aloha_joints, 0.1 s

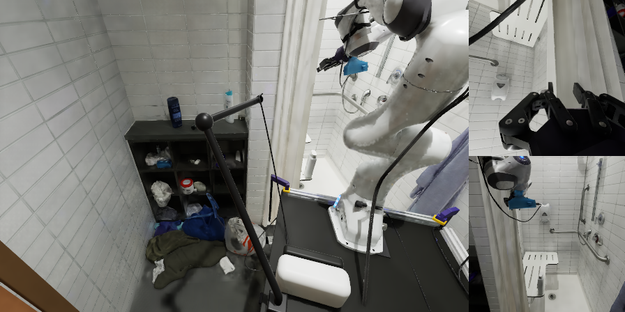R joints -6 -14 19 -133 68 150 -83, 582 183 852, 56 55 -63, -70 72 1, 43. Camera -629 279 1121, 78 24 -58, 29 -96 0
[-0.107, -0.252, 0.329, -2.325, 1.180, 2.617, -1.446, 0.49]

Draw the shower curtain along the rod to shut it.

[-0.099, -0.174, 0.350, -2.251, 1.152, 2.660, -1.420, 0.48]
